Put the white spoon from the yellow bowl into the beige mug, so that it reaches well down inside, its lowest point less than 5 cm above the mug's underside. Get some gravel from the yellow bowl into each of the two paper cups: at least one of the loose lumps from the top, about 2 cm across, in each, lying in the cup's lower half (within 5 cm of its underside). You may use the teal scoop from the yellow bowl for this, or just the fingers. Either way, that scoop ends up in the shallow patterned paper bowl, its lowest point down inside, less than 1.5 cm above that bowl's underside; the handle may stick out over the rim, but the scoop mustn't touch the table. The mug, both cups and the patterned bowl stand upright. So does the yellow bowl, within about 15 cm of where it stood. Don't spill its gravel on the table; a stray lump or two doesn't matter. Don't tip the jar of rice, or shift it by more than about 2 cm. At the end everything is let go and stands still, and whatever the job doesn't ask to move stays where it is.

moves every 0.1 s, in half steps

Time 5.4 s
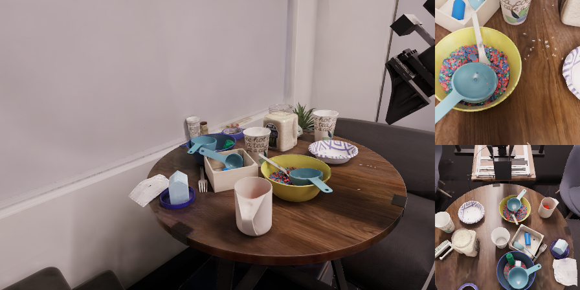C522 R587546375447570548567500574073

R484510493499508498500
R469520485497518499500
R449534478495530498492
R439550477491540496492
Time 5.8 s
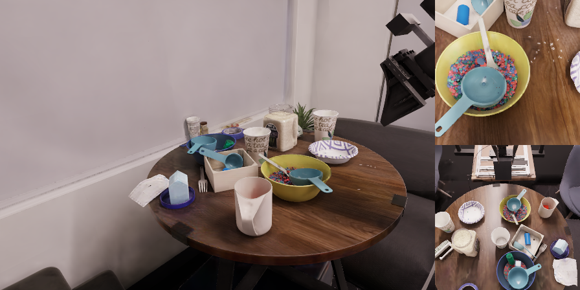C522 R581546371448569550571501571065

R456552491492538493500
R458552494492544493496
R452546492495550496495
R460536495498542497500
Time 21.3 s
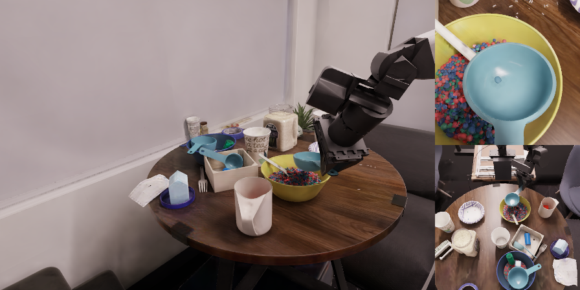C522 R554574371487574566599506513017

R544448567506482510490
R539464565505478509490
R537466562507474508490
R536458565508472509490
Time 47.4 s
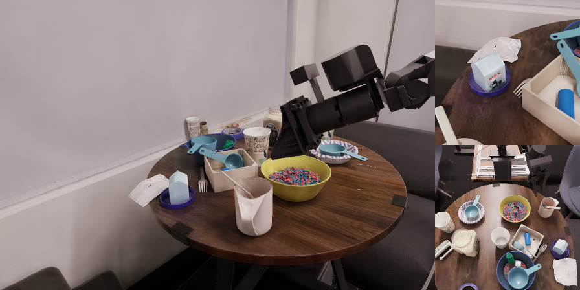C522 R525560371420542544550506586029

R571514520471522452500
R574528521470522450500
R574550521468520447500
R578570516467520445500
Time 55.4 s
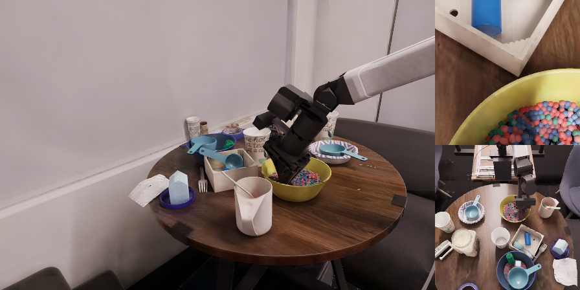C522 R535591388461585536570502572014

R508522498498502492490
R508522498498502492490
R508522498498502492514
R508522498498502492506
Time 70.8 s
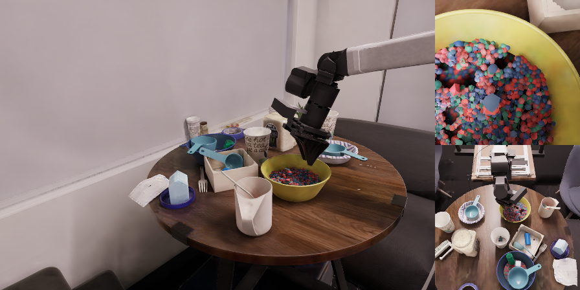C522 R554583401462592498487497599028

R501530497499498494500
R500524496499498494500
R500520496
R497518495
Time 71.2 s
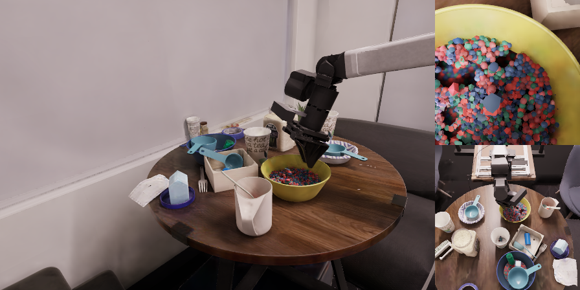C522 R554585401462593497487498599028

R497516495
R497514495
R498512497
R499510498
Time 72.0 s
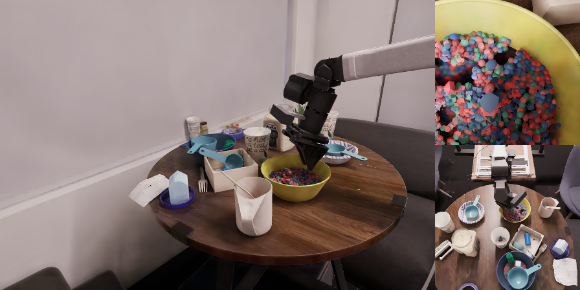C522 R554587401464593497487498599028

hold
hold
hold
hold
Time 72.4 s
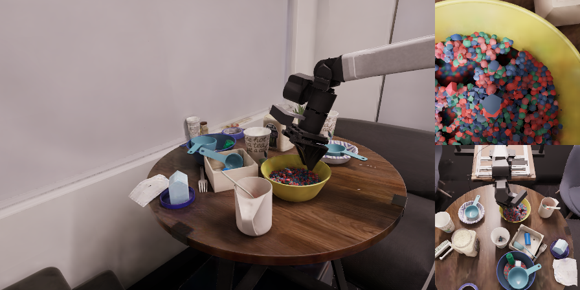C522 R554587401464593497486498599028

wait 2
R501514497499500498500
R502524495498500497500
R501530493495500496500
R501530493495500496500
R502532495495500496500
R502528495
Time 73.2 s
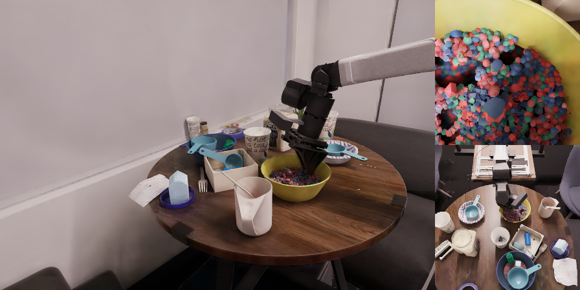C522 R554590400466594495486500599028

R503526496496500497500
R504528495495500496500
R504530495495500496500
R504528495
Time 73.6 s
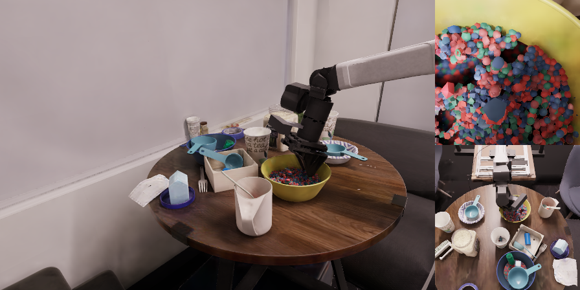C522 R554593400468594494486502599028

R503518496
R501512497
R501512497
R501512497499500498479
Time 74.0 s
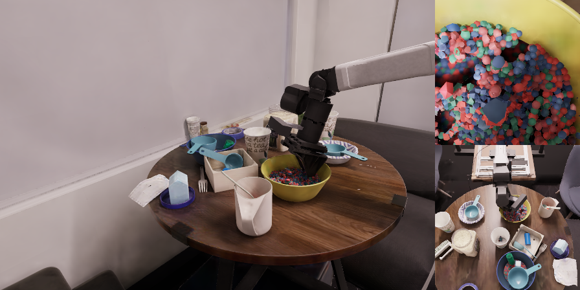C522 R554593400468595493486502599022

R501512497499500498479
R501512497499500498491
R501510497497500499492
R501510497498500501492
R501510497498500501492
R501510497
R501510497
R501510497
R501510497
R499486498502500503490
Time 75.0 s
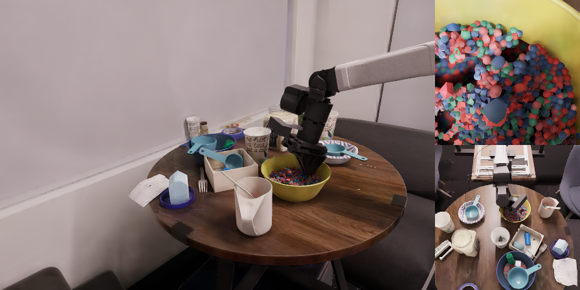C522 R554593400468595493486502599015

R497462502507500508490
R500426512511506515490
R503392521516510521490
R518368540520524528490
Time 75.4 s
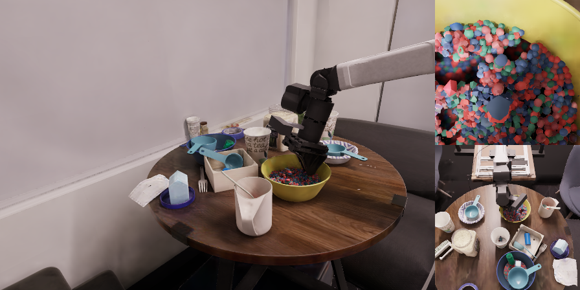C522 R555591400467594494486501599015

R529348559523536533490
R525370557519532530490
R535380570519538530490
R541396569516542528490
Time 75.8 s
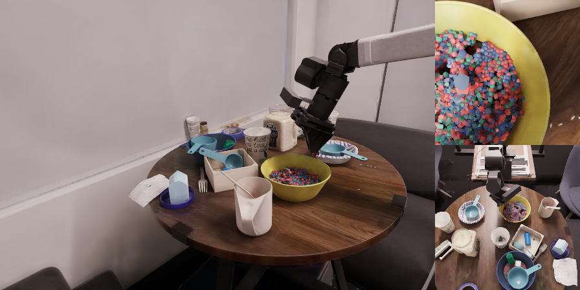C522 R559578407458591506501493600015

R546400570515548531490
R550392577517552534490
R550388584521552537490
R548388590525552536490
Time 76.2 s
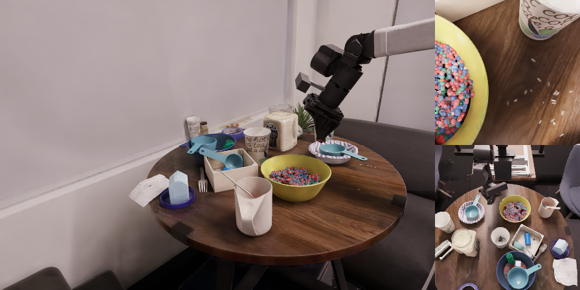C522 R567572417453586519524491597015

R530404566521538529490
R530414566521538529490
R533418571522540531490
R544418583524546535490
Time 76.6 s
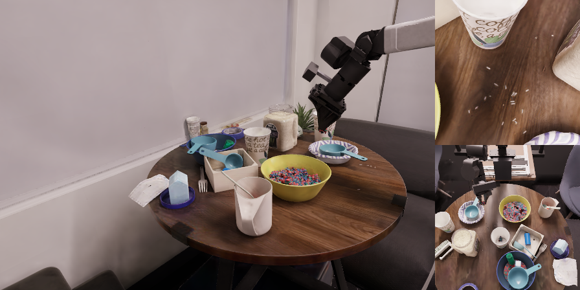C522 R571569426449580532540490591015

R552410597528550537490
R553404603533552539490
R549402603533552539490
R545402601533550539490
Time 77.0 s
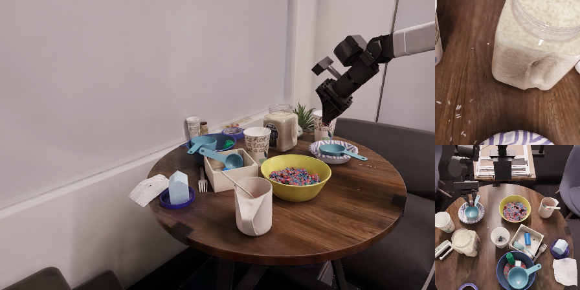C522 R578567439450571549561489578015

R545402601534550540490
R548412602533550539490
R551424602532548537490
R540430579526538529490
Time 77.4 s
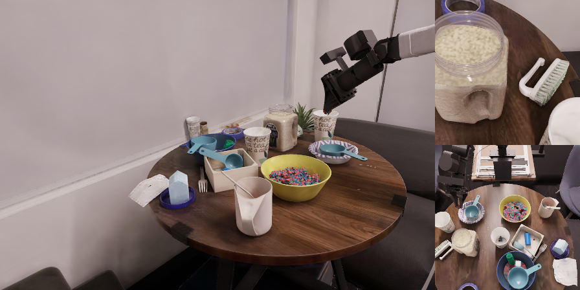C522 R584561453454558567578490562015

R533452580523536528490
R530474582519534526490
R528486583516532525490
R529494580514530522490
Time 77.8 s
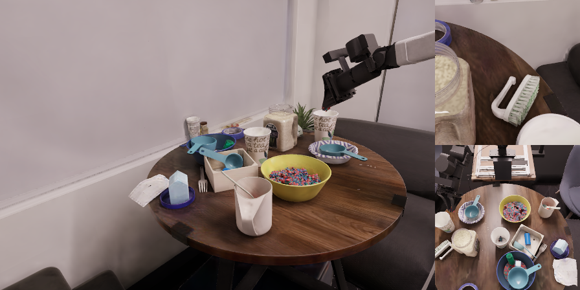C522 R587563462459551576586493551015

R526478575516526521490
R520458569520522519490
R516446562521518518490
R515446556520516516490
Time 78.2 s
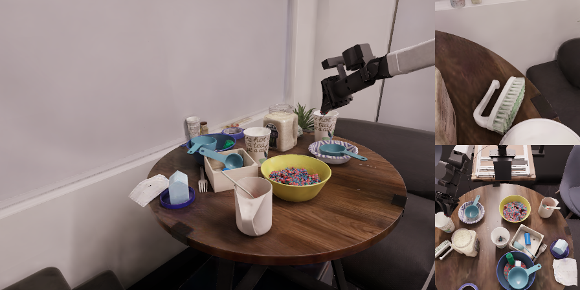C522 R588567468463549579590496544015

R517450550518516515490
R519458547515514514490
R520462544514514513490
R521462541514512513490
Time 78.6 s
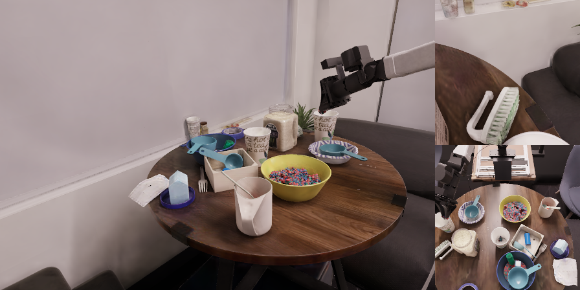C522 R588568472465545582591497540015

R521462541513512511490
R518458536513510511490
R518454531513510511490
R517452527510508510490
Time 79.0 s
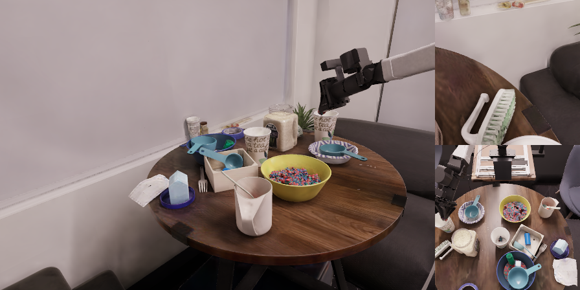C522 R588568474466544583592497539015

R516452525510508510490
R517452522510508510490
R519458521509508509490
R517464518508506507490
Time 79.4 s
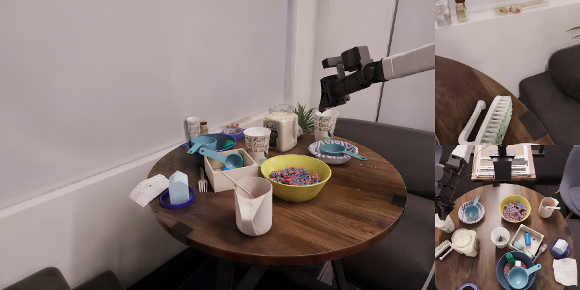C522 R589566476467542585593499537015

R512468514507504505490
R502478508506502503490
R496488500
R494494497
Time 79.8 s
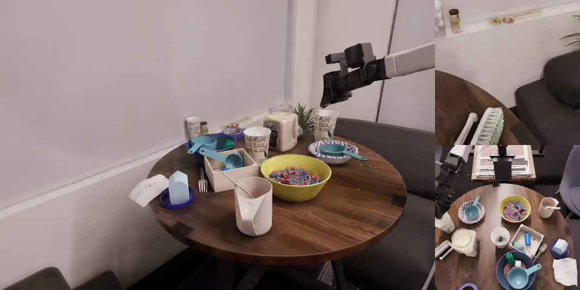C522 R591563478468539586594499535015

R493496495
R495496496
R495498496
R498498497
R498498497
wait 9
R502518499496500497490
R503538498492500498490
R503554498489500497505
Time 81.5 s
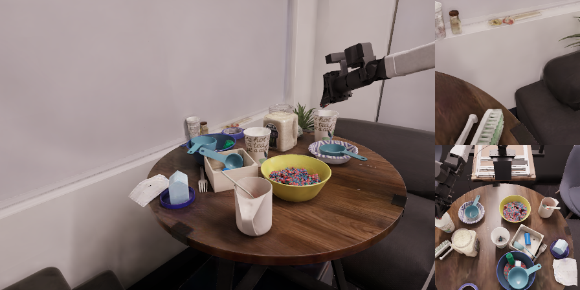C522 R591563478468538587594499535015

R502570499488500495500
R501570497488500495514
R501568497488500495513
R502566499489500497509
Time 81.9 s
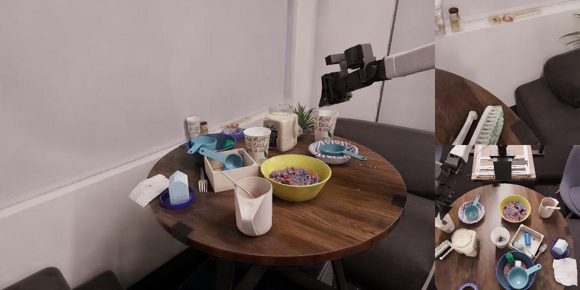C522 R591564477468539586594499535029

R500562500489500497500
R500536500495500498500
R499512498497500499500
R508484477
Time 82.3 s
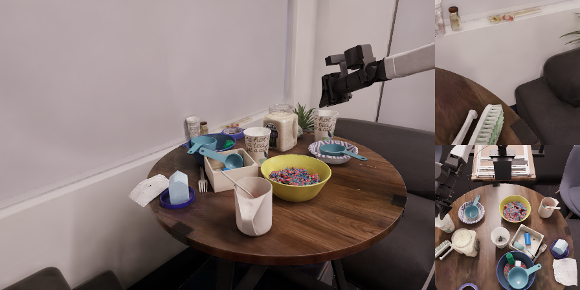C522 R591565477469540586594499535028

R517460456495500498500
R524456429488500495500
R529436417485500494500
R531436412483500494500
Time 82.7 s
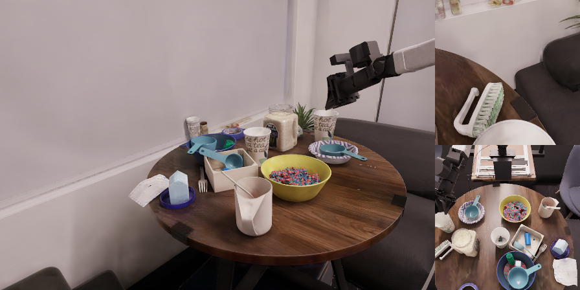C522 R594563468470546583594499535028

R532454411472500491500
R532486411461500488500
R528510423460500486500
R524514429458500487507
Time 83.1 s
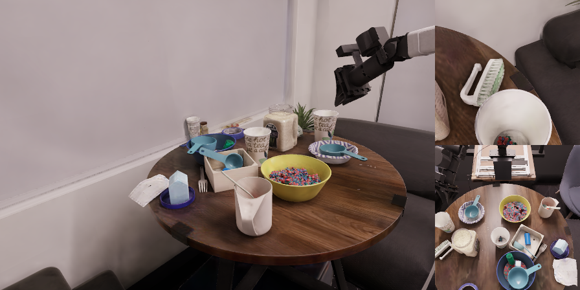C522 R598560458472558576594500535029

R521498435463500487507
R520484445468500488505
R516488454475500491500
R516506459472500491500
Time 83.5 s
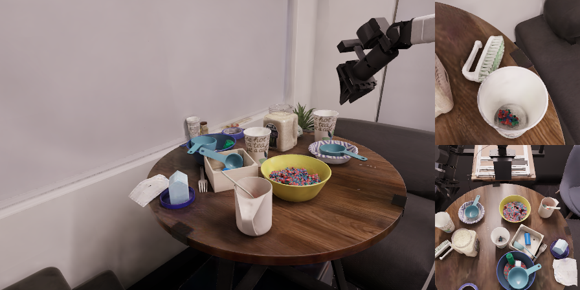C522 R600557453474567570594500535035

R515518457472500491500
R513518463472500491500
R511522466472500491500
R511528466472500491500
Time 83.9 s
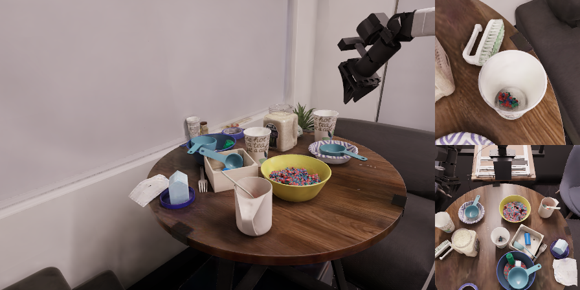C522 R601556449476573565594500535035

R511530466472500491500
R511530471475500491500
R509526479480500493500
R506522483485500494500
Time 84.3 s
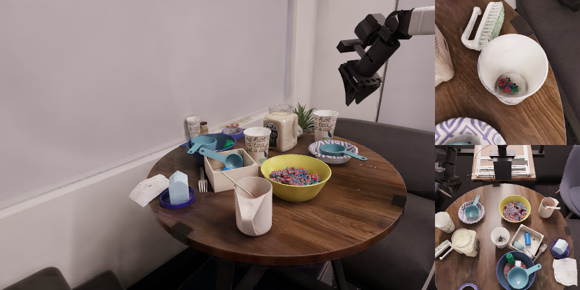C522 R602557447478577560594500535035

R506520485488500495500
R503518489489500497500
R504518491491500496500
R502516492492500498500
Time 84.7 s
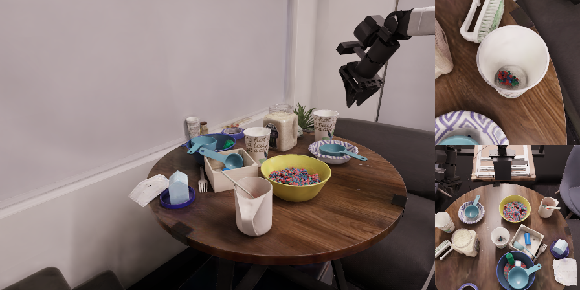C522 R602558446479579558594500535035

R502510495
hold
hold
R499496503
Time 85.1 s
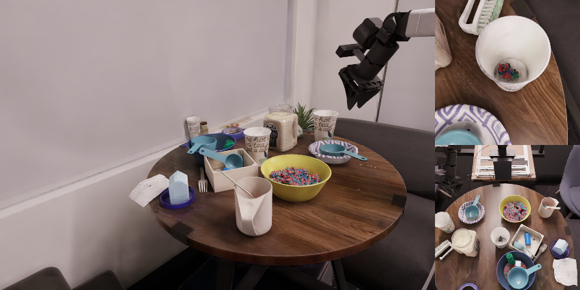C522 R603560445480581555594500535035

hold
hold
hold
hold
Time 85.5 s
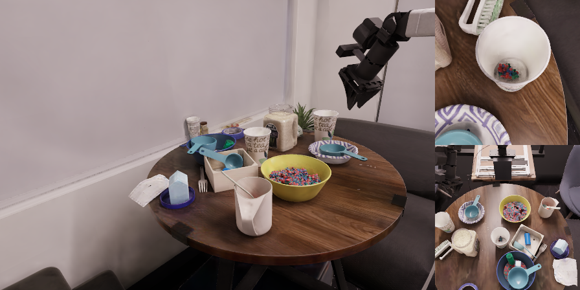C522 R603560445480581555594500535035

hold
hold
hold
hold
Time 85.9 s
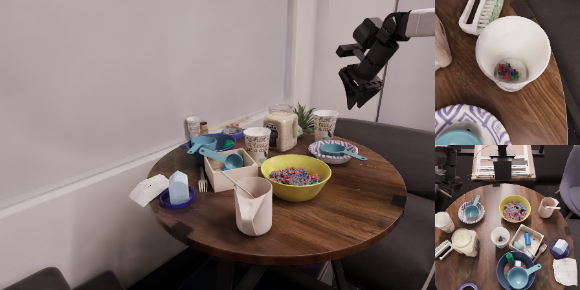C522 R603560445480581555594500535035

hold
hold
hold
hold
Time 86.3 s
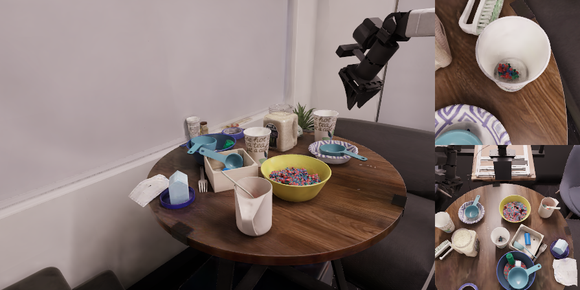C522 R603560445480581555594500535035

hold
hold
hold
hold
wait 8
done
